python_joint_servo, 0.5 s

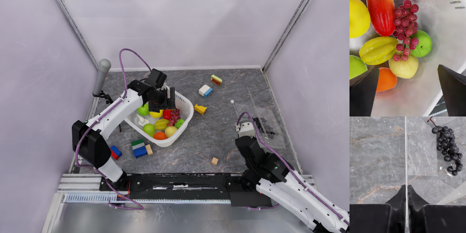R joints 43 25 28 -50 42 10, 173 -290 123, 83 -15 -54, 8 -92 38, 2. L joints -32 96 87 -52 2 -30, 322 80 170, 39 -29 -88, -9 -96 27, 81. Camera -112 15 853, 50 3 -87, 1 -100 -3
right.servo_j([0.750, 0.440, 0.486, -0.881, 0.734, 0.180])
right.gripper.move(0.002)
left.servo_j([-0.552, 1.678, 1.523, -0.909, 0.034, -0.526])
left.gripper.move(0.081)

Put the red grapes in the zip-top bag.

right.gripper.move(0.000)
left.servo_j([-0.644, 1.716, 1.447, -0.800, -0.163, -0.614])
